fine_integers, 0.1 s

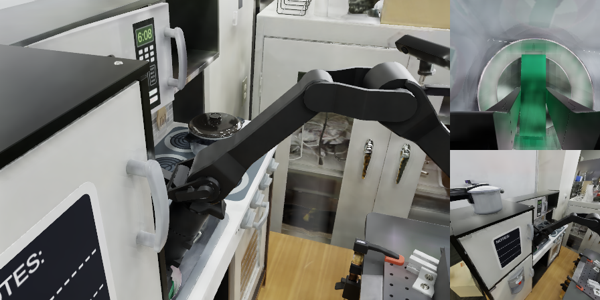R 523 135 -49, 43 16 -89, 18 -98 -9, 24. Camera 237 537 477, 30 -81 -50, -94 -35 0
52263,13531,-4885,-29263,-2364,-6853,2400

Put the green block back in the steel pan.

52255,13501,-4978,-29300,-2355,-6663,4978
